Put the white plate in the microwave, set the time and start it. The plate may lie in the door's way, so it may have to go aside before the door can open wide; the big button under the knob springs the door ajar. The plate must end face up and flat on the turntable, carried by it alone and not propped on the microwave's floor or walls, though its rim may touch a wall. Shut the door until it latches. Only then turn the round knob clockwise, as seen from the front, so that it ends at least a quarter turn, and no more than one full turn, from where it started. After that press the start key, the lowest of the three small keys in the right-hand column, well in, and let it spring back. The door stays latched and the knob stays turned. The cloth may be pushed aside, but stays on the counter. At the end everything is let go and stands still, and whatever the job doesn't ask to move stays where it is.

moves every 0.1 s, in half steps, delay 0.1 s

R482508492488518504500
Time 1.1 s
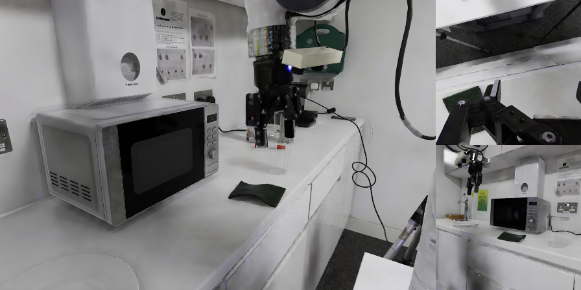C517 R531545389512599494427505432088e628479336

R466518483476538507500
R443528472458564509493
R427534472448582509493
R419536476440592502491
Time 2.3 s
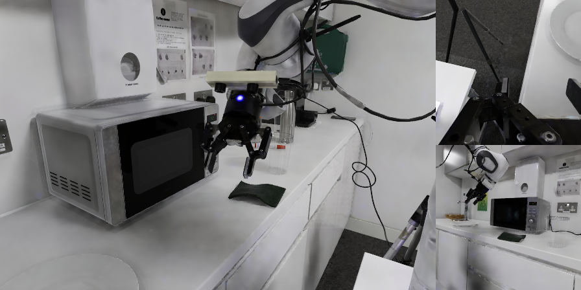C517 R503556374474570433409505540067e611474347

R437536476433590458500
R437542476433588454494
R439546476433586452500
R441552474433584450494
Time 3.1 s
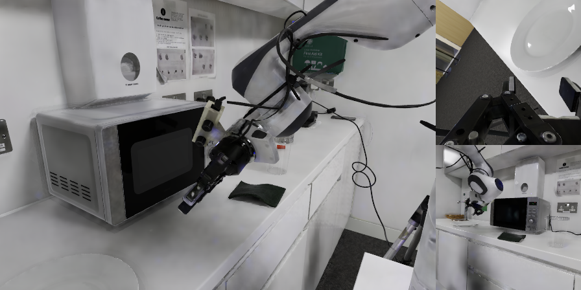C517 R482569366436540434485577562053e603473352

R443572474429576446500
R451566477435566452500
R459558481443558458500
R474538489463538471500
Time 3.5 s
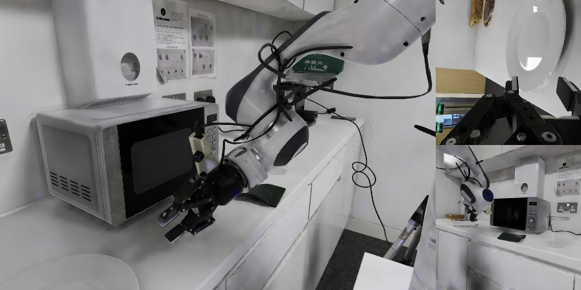C517 R474579362424536446522592532050e598474354

R486520498478522483500
R494506502490512492500
R496498506494508496500
R496496504498506498500
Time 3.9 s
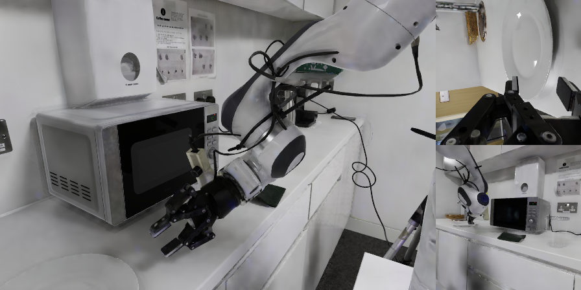C517 R473582361423537449530593522050e595474355

R498498502
R498496502
hold
R500496498
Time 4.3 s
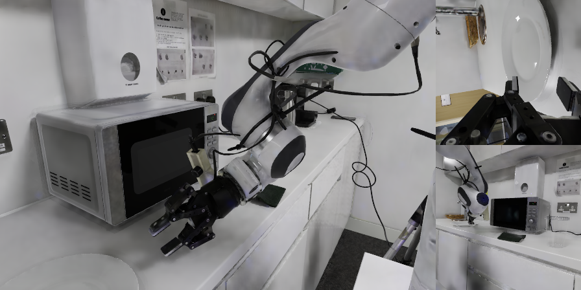C517 R472582362422537450531593520050e595474355

R500496498
R500496498
R500494500
R500494500
R500496500
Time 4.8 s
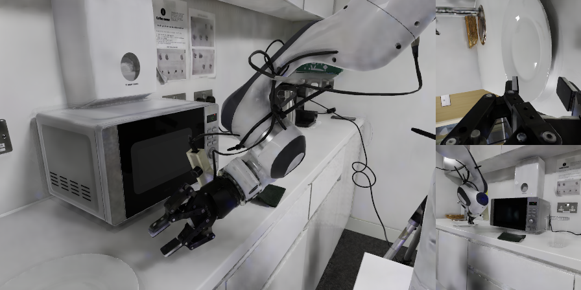C517 R472582361422537450531593521050e595474354

hold
hold
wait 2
R486522492
R472542485
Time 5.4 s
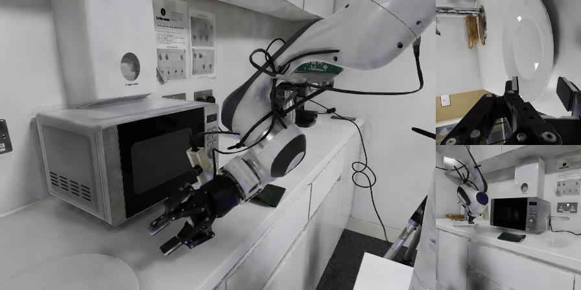C517 R472581361422537450531593521050e595474354

R457562477
R441578472
R435572474
R433562476
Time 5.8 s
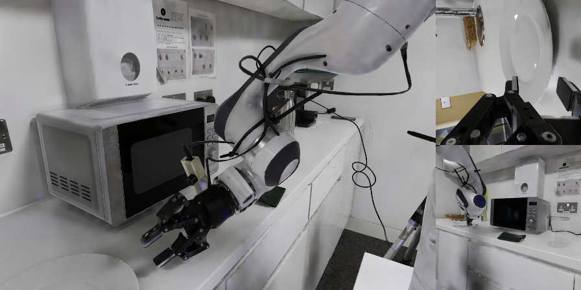C517 R468586357421537451532593520050e590475356

R437546480
R440532482
R444524482
R448518483
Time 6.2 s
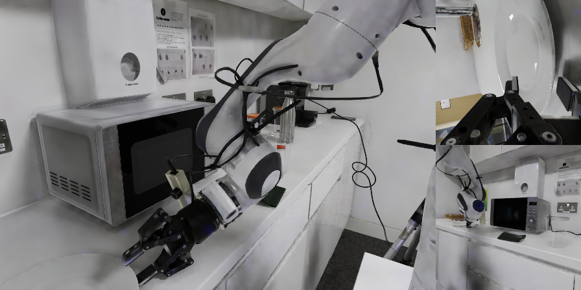C517 R460591353422537450532593519050e581477361

R460518491
R472518497
R480514503
R484514506
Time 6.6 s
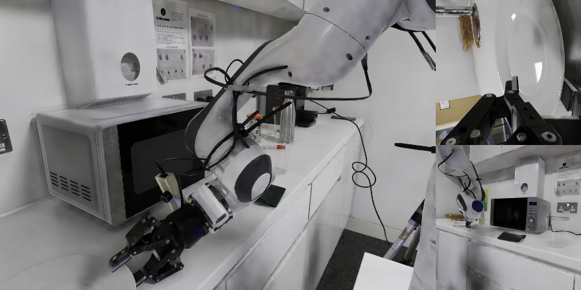C517 R457592351422538450533593519050e579478361

R486512506502498502460
R488512506502498502460
R488512504502498502460
R490506504502500502464
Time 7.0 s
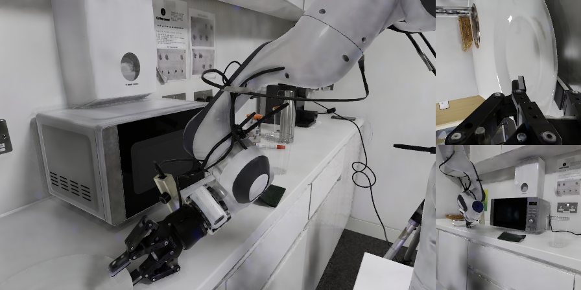C517 R456593351422538450532592520026e577478362

R494502504500500502475
R496496504500500502485
R500494504500500502495
R504496504500500500495
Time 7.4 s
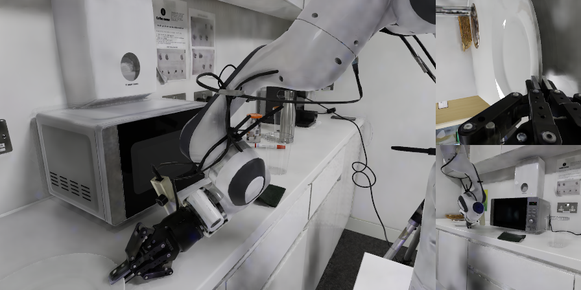C517 R455594351422538450532593521006e576479363

R504496504500500500495
R504496504
R504496502
R504496502
R504496502
R522474509496500506495
R538452513492500512495
R572436510490500516495
R604426503490500516495
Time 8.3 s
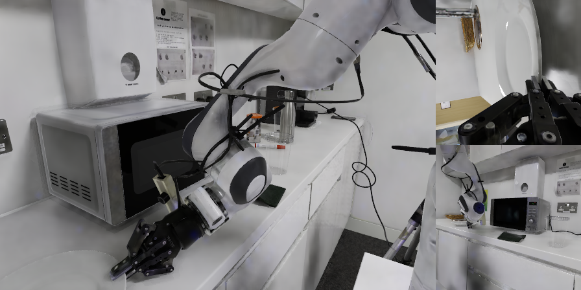C517 R456591353421535450529594518006e579478362

R620424491492498516495
R623420479494496514495
R593432477496496512495
R563446478496496510495
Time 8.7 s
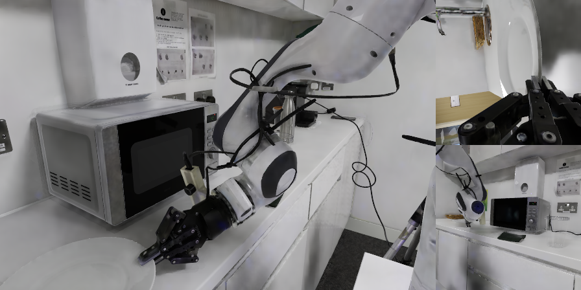C517 R470586354419530450525595516006e589475357

R537458481494496506495
R520466487492498504495
R510472488492498504495
R508474490492498504495
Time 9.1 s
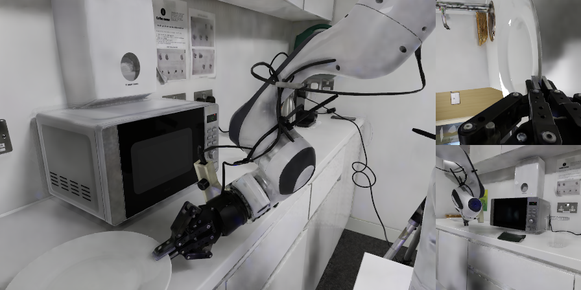C517 R474583353419529450524596517006e595474354

R506478492494498504495
R506484496
R504490498
R502496500
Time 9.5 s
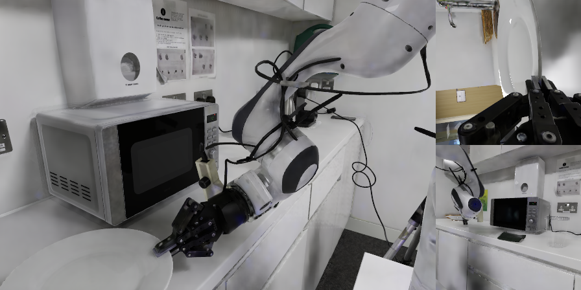C517 R475580352419526448522597514006e597474353

hold
hold
hold
hold
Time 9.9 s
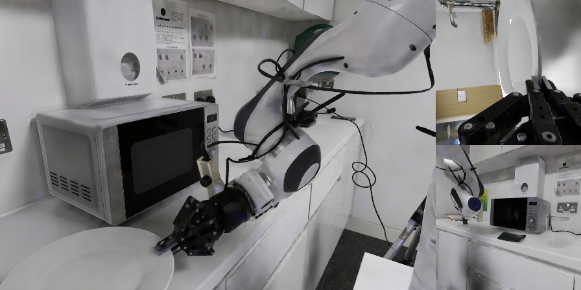C517 R475580352418526448522597514006e598474352

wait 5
R517500526
R537496551500502500495
R566490590500506500495
R591482619500510500495
R608470635500514500495
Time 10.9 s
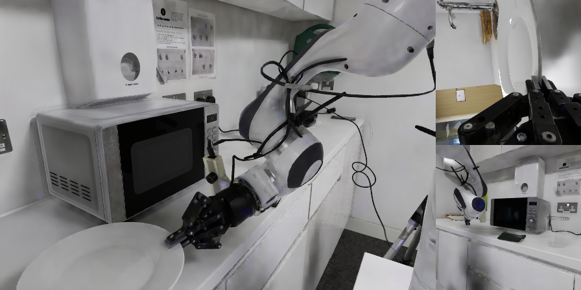C517 R480581360419527448523596515006e599473353

R616460639500514502495
R616448637500516502495
R614442635500516504495
R610434633500518502495
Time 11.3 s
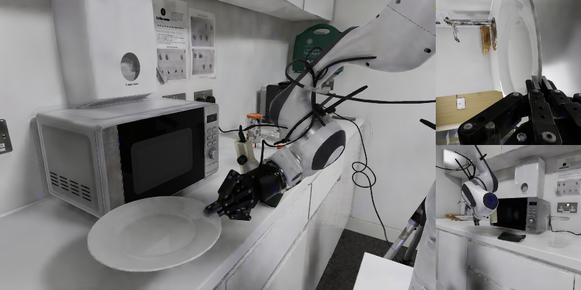C517 R499577385415528455524596513006e608474351

R606430633500520502495
R606426633500524502495
R604424635500526502495
R604422637500530502495
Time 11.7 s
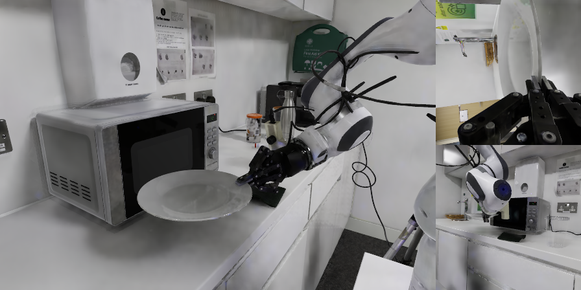C517 R516568405411527464525596510006e614474346

R606422639500532502495
R608424641500536502495
R612426641500538502495
R614432643500540502495
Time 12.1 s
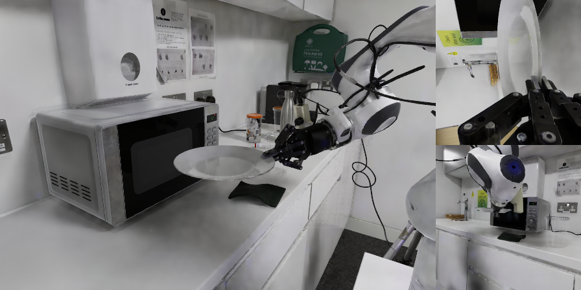C517 R533559425406527479526596506006e617475342

R616438645500542502495
R616450647500544502495
R618460651500548500495
R620476657500552500495
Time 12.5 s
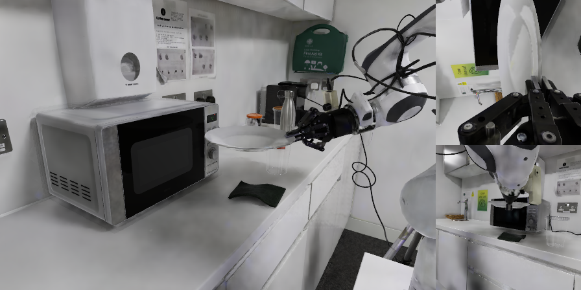C517 R551551444403525500525597500006e618476340

R622490665500554498495
R619498669500558498495
R617502673500558500495
R615504673500560500495
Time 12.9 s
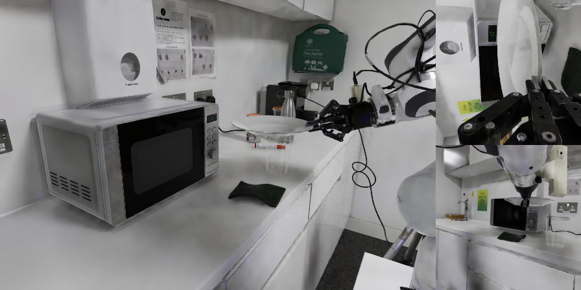C517 R570550464407526525525597494006e617475344

R615506671500560500495
R613508669500560498495
R612508665500560498495
R610508661502558496495
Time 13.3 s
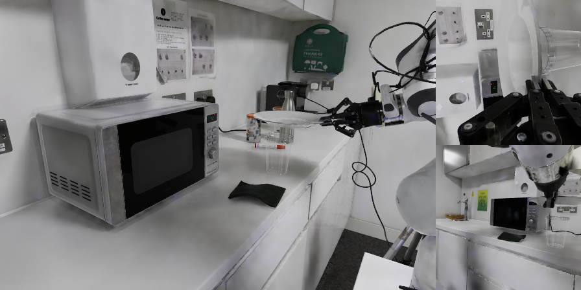C517 R584550482416526548522597486006e616474350

R608510659502558496495
R596510643502552494495
R583512626502544494495
R552510591502530494495
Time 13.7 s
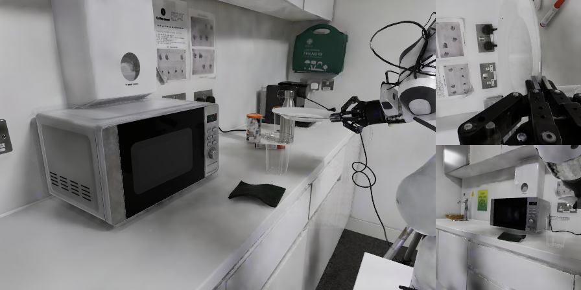C517 R600551500432525569516597480006e613474359

R526508563504518492495
R509504542504510492495
R501502530504506492495
R499498526504506492495
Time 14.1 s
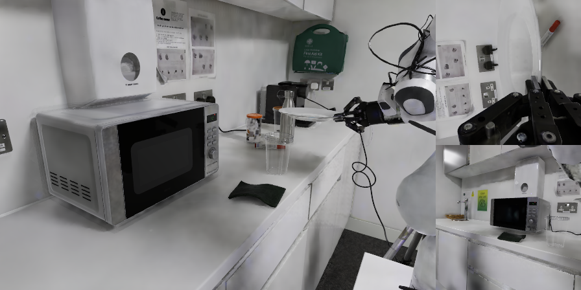C517 R605552507437526574514597478006e612474364

R499498526504506494495
R497500522504504494495
R496502516
R498504510
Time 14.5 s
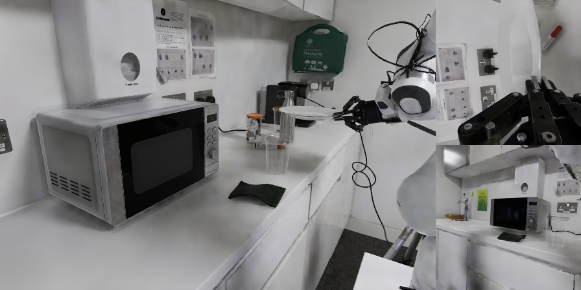C517 R605552510440526575516597480006e612474365

R500502504
hold
hold
R500498496
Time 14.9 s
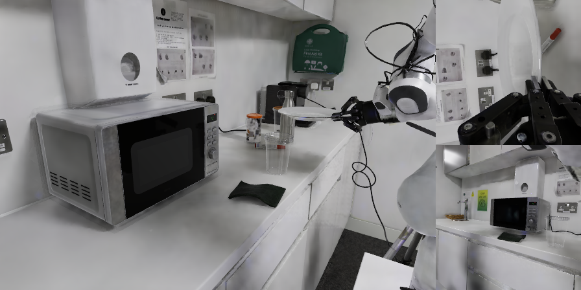C517 R604552510440526575517596480006e611474367

R500498496
R500498496
R500498496
R500498496
R500498496
R500498496
R496526494500504500495
R494554492500508500495
R488588488498514500495
R482614484496516500495
R476626483494516498495
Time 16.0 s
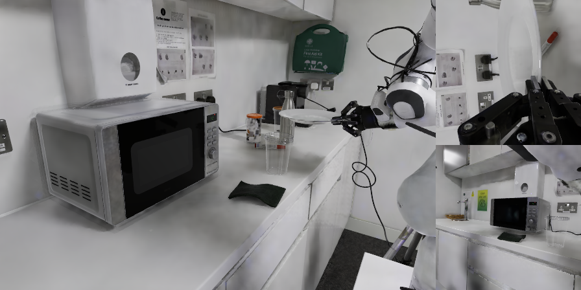C517 R604558510444525579515597480006e611475368

R472626483492514496495
R472620485490512494495
R472612485490512492495
R476598487488508492495
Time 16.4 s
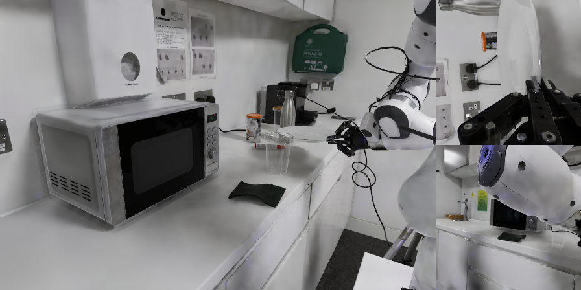C517 R601577508452529583514596475006e607476375

R480588489488506492495
R488572492488502492495
R494562494490500492495
R498542496492498494495
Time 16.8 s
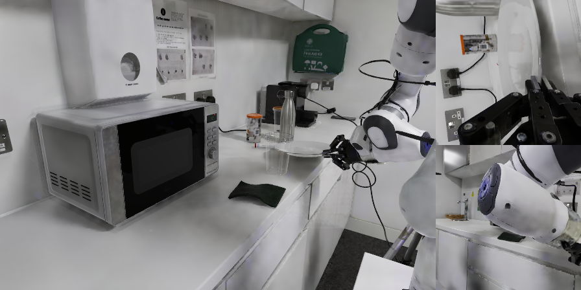C517 R598587506455534583516594470006e605477380

R498524500496498496495
R498512502
R498506504
R498506504500498496540
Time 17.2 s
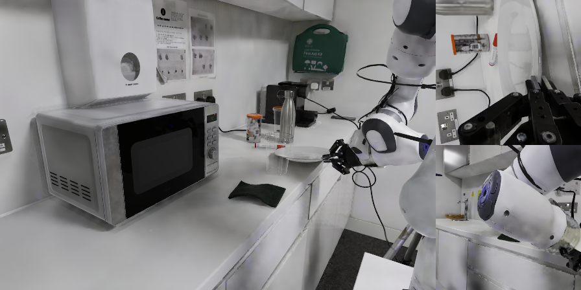C517 R598591506456536582517593468006e604478382

R498506504500498496540
R498506502498498498540
R496512498498500498532
R498516494496500498523
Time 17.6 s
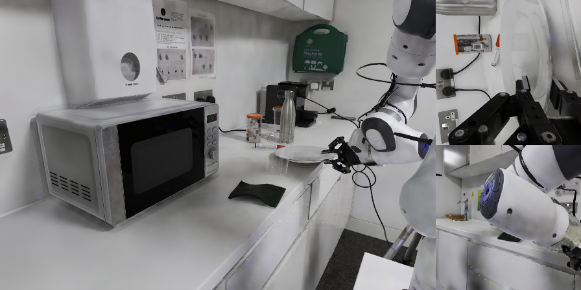C517 R598589507456536582517593469032e604478382

R500516494496500498513
R502514494
R504510494
R502506496
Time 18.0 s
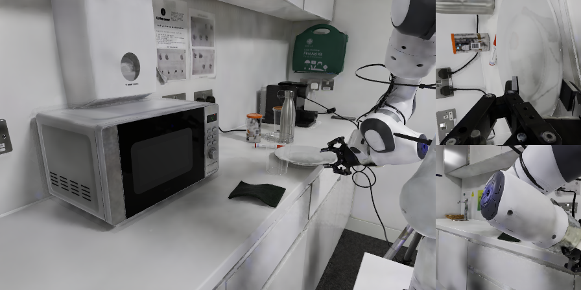C517 R598591506456537582518593468050e604478383

R502506496
R502506496
R500504496
R500504498
